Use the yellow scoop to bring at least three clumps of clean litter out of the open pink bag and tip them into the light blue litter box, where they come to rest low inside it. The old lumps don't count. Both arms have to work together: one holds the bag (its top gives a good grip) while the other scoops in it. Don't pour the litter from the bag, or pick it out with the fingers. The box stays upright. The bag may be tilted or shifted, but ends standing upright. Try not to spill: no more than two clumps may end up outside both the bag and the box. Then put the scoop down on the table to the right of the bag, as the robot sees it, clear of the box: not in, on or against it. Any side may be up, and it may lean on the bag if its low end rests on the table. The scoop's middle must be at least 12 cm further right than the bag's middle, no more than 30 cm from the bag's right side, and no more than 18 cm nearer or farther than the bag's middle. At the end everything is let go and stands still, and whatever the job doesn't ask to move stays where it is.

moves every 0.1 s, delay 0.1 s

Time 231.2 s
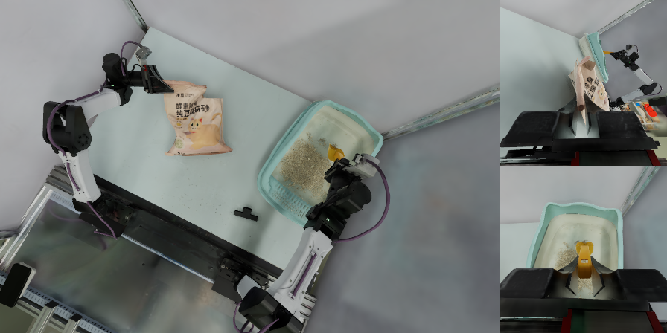C583 R574670274541544580589500454021 L422699348600504502504415448011

R493507508482496508490 L503470497517509495490
R490508504487496506490 L502471497516509495490
R488507501491496504490 L500475497515507496490
R488505501494496502490 L497482499512505497490
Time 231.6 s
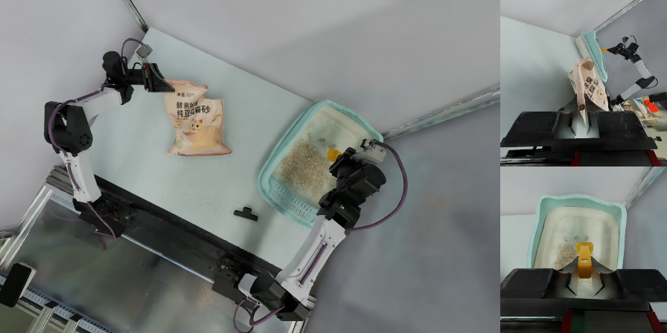C583 R576671277537558573589501454021 L425695347600502497500417444011

R490501503497496500490 L495488500509503498490
R492497507499496499490 L493491501508502498490
R493495508500496498490 L494493501507501499490
R494495508500497498490 L494495502505500499490
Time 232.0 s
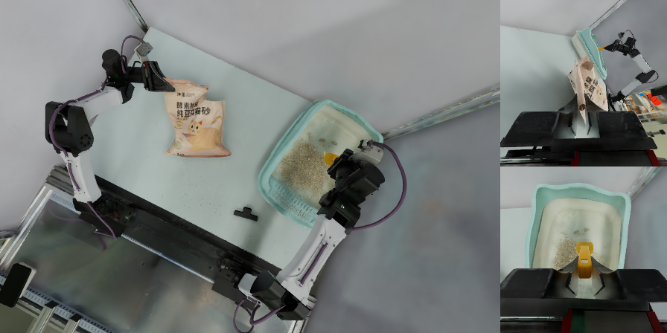C583 R574673275535562570589501455021 L426692347600500493496421439011

R496496506 L495497502503499499490
R499498502 L495497502503499500490
L497498502
R501501499 L499499502
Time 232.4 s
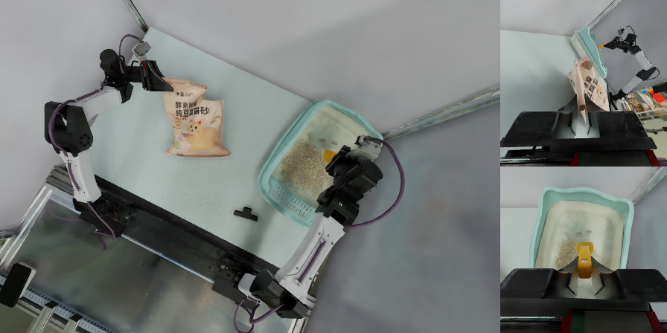C583 R573671277534561572590499457021 L424692347600500492495422437012

L500498501
L501498501
L502498500
L502498501
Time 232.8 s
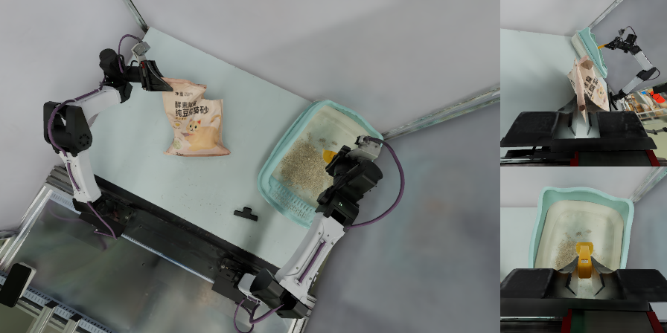C583 R573671277534561571590499457022 L424692347600500493496422437012

L501498501
L501498501
L502498501
L501498501
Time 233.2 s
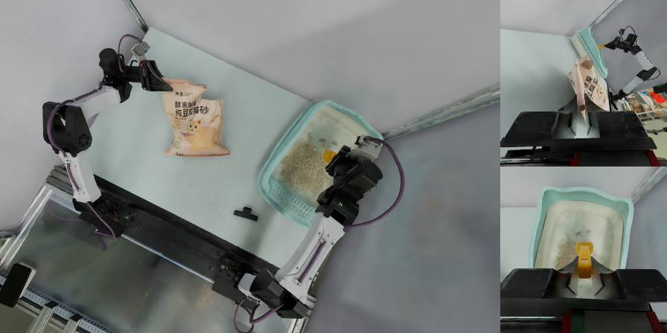C583 R573671277534561571590499457021 L424692347600500493496422437012

L501499501
R500492499 L503494497503500499490
R500483499 L504490493505501500490
R493468499501496500490 L507482486510503500490
R487457500502493500490 L509476479514504500490
R469451499502486501490 L511472472517505500490
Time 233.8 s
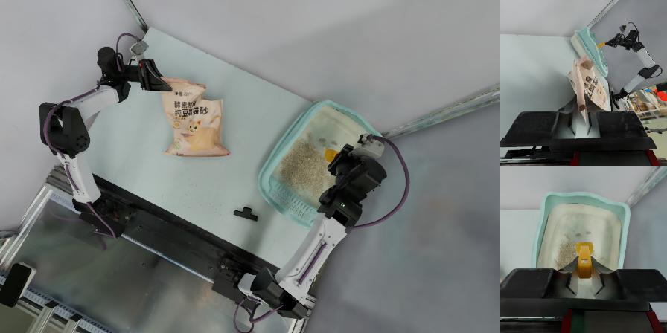C583 R573666278535560572590499457021 L424688345600501492495427432012

R453450499502478503490 L511474468517506500490
R436452499502471504490 L511479467515507500490
R424451498503465504490 L511483466514507500490
R417450496504462503490 L509487464512507501490
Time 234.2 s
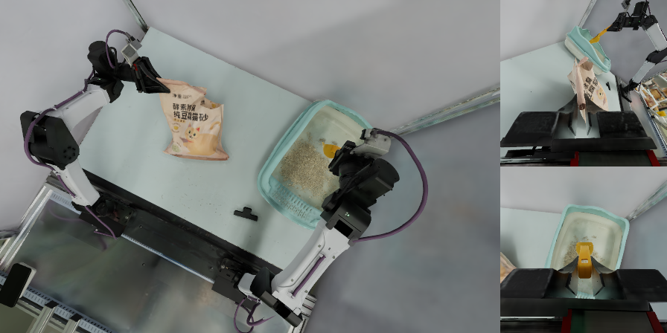C583 R562649279520557579597500475021 L428674337599502485488449415011

R413449492506461503490 L508490462512507501490
R411449487509460503490 L506493461511507501490
R409453483510459503490 L505496459511507501491
R406455477512458503490 L503498458510507501491
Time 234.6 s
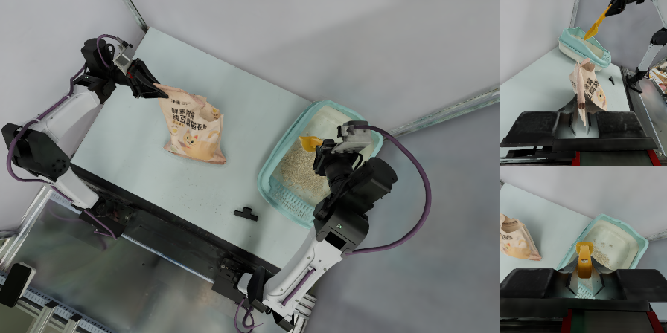C583 R545638279495553584600503504021 L429667328598503479481467407011

R404452473515458503490 L502500456511507501491
R403455468517457503490 L500501454511506500491
R403460464518457504490 L499502453511506500491
R410474465517460505490 L497503451511506500491
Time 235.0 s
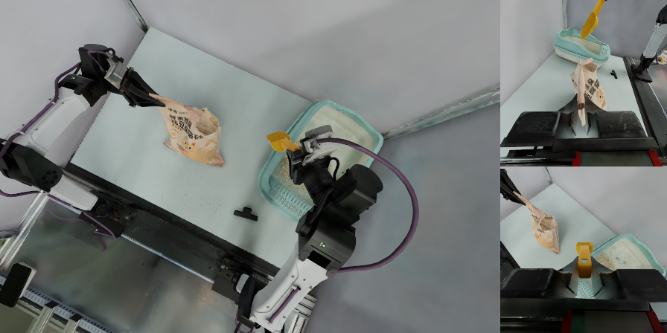C583 R521627275465543583592501538021 L429662318597505475476488404010

R417483469516463505490 L496504451510506500491
R435495480514471504490 L496507454507505500491
R451500490513478503490 L496508456505505500491
R467504497511485502490 L499508461501505500491
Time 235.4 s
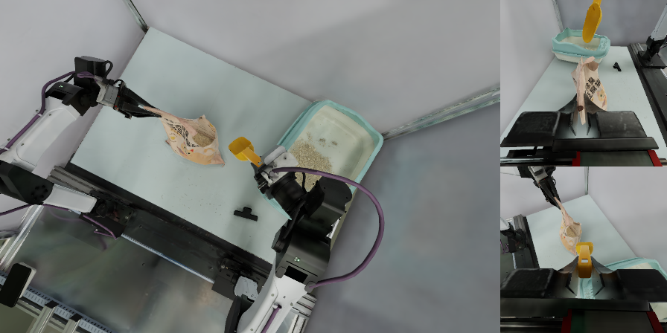C583 R500625267440533573577500564021 L426660308596509474473510404010

R478506501509490501490 L502510469497504501491
R485499500507493501490 L504513477493504501491
R487494497506494501490 L506514482491504502491
R488489494505495501490 L507514486489504503491
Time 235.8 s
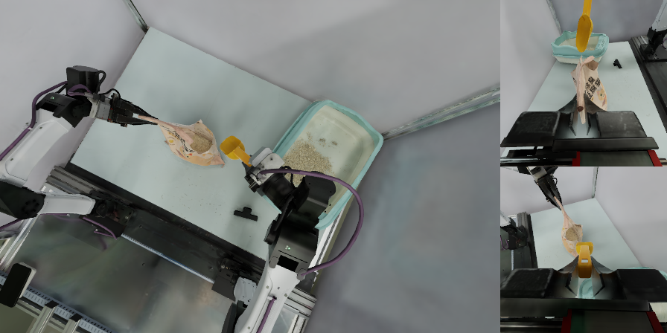C583 R496630269435530570573497569021 L424658302596509474473519406010

R488490492504495502490 L508515487488504503491
R488492491503495502490 L508515488489504503491
R488492491503495502490 L508515488488504503491
R489493491502496502490 L507514488489504503491
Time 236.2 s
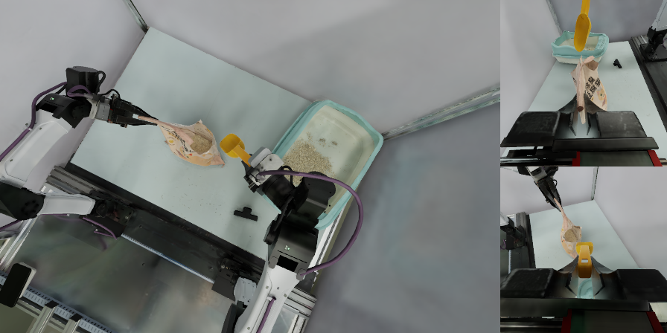C583 R495629269435529570572495569021 L424658301596509474473520406010

R492495494502497502490 L506514489489503503491
R496499498 L504514491488503503491
R500502501 L503514493488502503491
R502503502 L503513493488502503491
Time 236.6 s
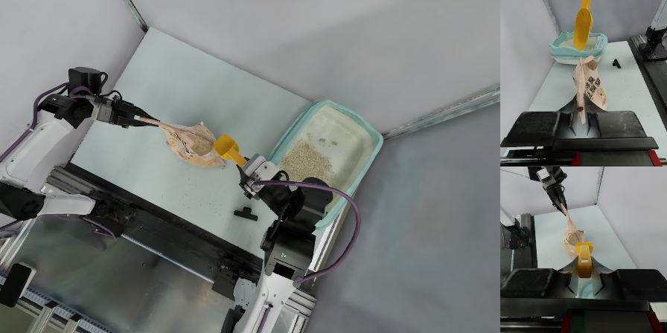C583 R492626267432526568569493572021 L426658300596509473471520406010

R502503502 L503512494489502503491
R502504502 L501511494490501503491
R502504502 L500511495491500504491
R502504502 L499511495492500504491
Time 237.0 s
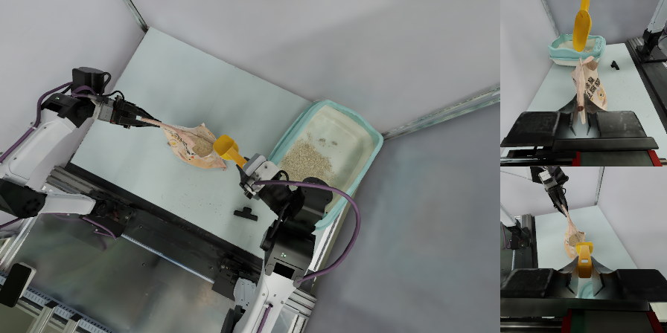C583 R492626267432525568569494572022 L426659300595507471470519407010

R502503502 L499511495492500504491
R502502502 L499511495492499504491
R502502502 L499511496492499504491
R502502501 L499511496492499504491
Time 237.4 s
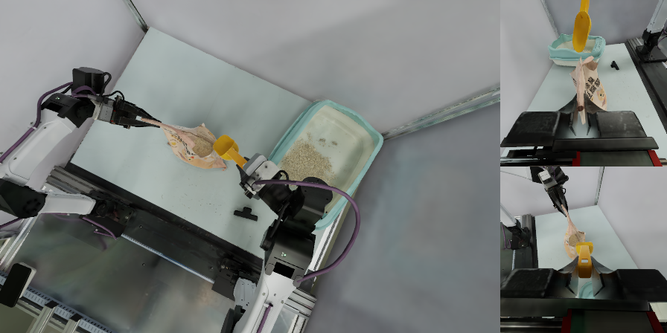C583 R492626267432525568569494572021 L426659300595507470470519407010

R502502501 L499511496492499504491
R502501501 L499511495492499504491
L499511495493499504491
L498511495493499504491
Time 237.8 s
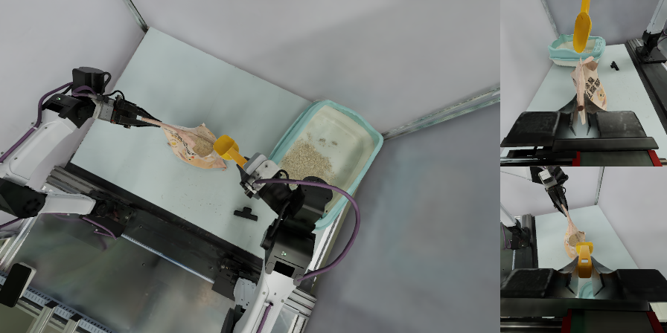C583 R492627267431526568569495572021 L427659300595507470470518406010

L498511495493499505491
L498511495493499505491
L498511495493499505491
L498511495493499505491
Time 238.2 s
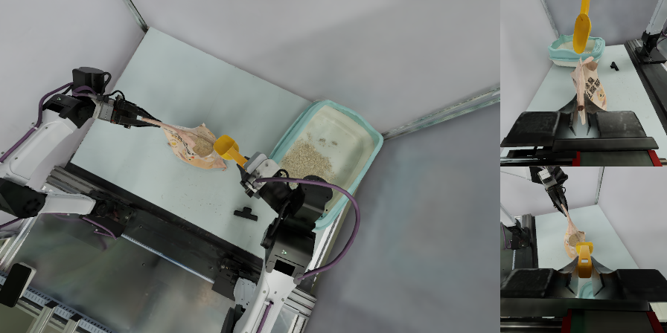C583 R492627267431526568569495572021 L427659300595506470469518407010

L498511496493499505491
R498500497 L498509497494499504491
R496500495501502499490 L498508498495499504491
R492501491502503498490 L498506499496499503491
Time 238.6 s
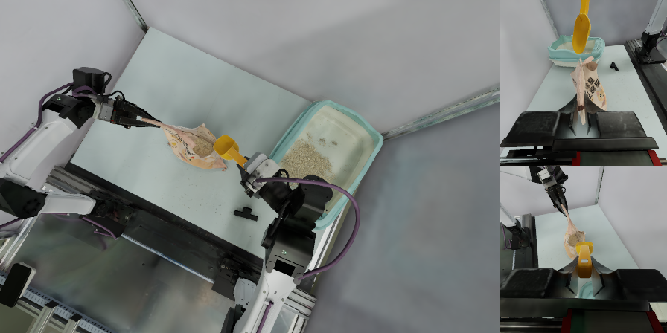C583 R492628267432526568570495572021 L427659300595506470469518407010

R490501487504504498490 L498504500497499502491
R485496485507505497490 L498503502498499502491
R484492484509505496490 L498502503499499501491
R485491487509506496490 L498502503
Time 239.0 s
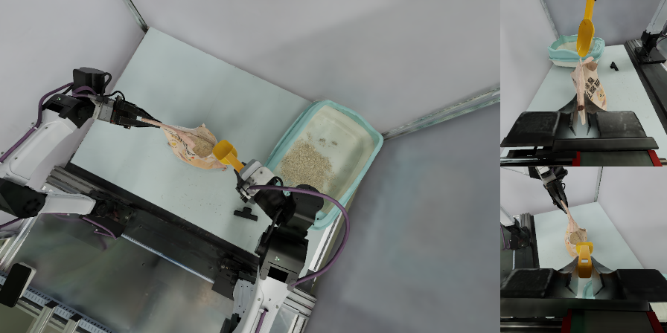C583 R490630264434527570572495569021 L427659299595506470469518407010

R488493489509506497490 L499502503
R491496493507506497490 L499502502
R493497495506506498490 L498502503
R496495499505504498490 L498502503
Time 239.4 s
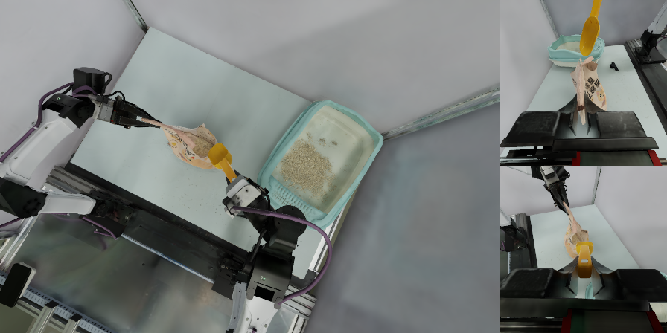C583 R486630259438524574574489566021 L427659299595506470469518407010

R498496500504503499490 L499502503
R500496501503502499490 L499502502
R499497501503502500490 L499502502
R499497500 L499502502
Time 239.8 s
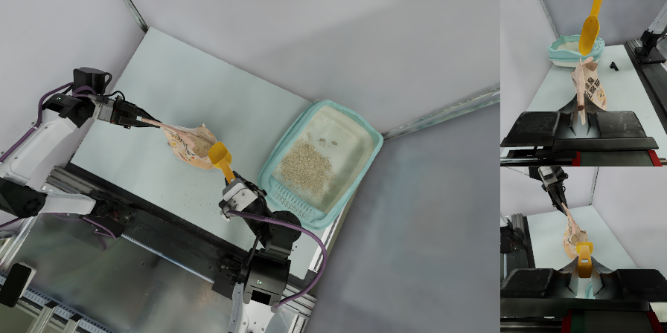C583 R485629259440523576576487564021 L427659299595506470469518407010

R499497500 L499502502
R498496499 L499502502
R498496500 L499502502
R499498500 L499502502
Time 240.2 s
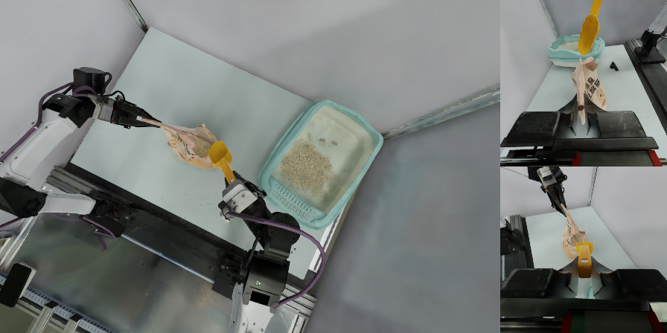C583 R485629259440522577576486563021 L427659300595506470469518407010

L499502501
R501502500 L499502501
R501502500 L498502501
R501502500 L499501501
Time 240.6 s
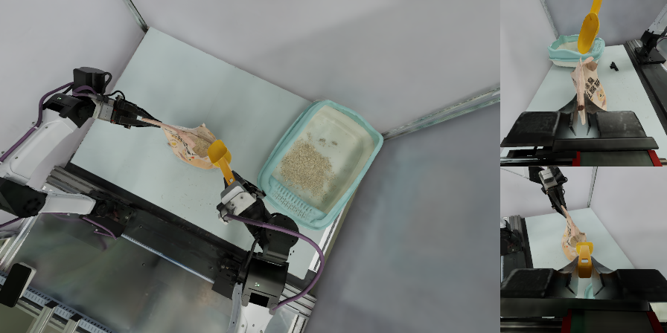C583 R485628259441521578576485563021 L427659300595506470469518407010

L499501501
L499501501
R498506506498498499490 L499501501
R496510511497496499490 L499501501
R492517521494492498490
R489520529493488497490
R486517531493485496490
R485516528494483497490
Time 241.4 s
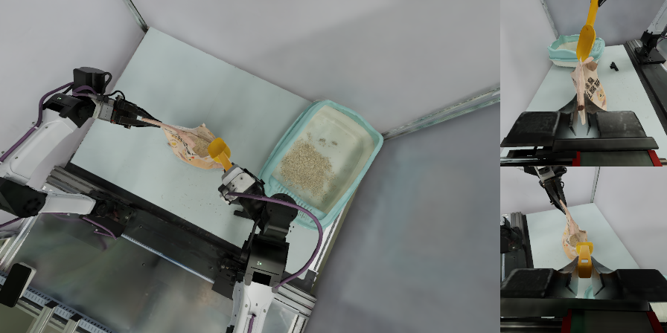C583 R484634266437527573573489567022 L427659300595506470469518407010

R484513522493482498490
R484511517493482500490
R485513515492485501490
R486517513491486502490
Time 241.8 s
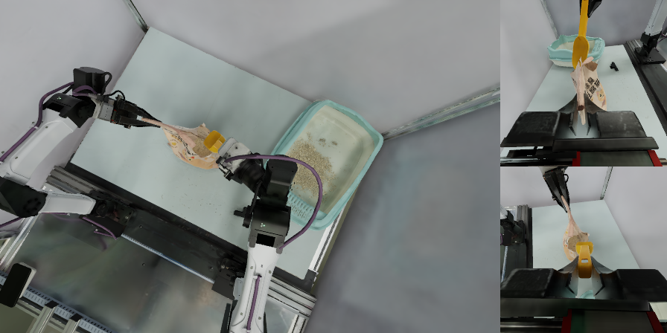C583 R480638276428532562563492577021 L427659300595506470469518407010

R487522510491489504490
R489526510491492505490
R490526506493496508490
R492520504496499511490
